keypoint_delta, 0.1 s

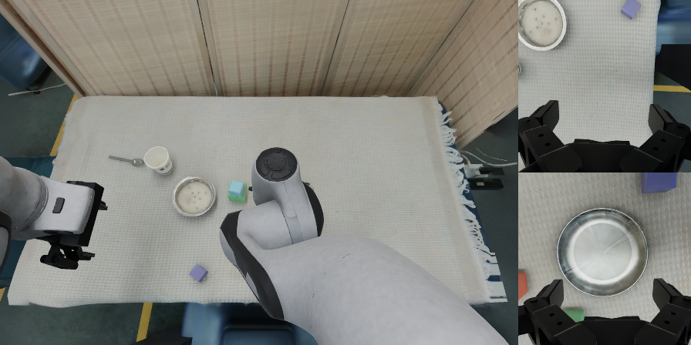R 28 744 210, 0 100 3, -21 3 -98, 85. L -322 540 115, 1 100 2, -5 2 -100, 85. Camera 858, 0 91 40, 100 0 0

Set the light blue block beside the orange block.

R469499529500503490500497499
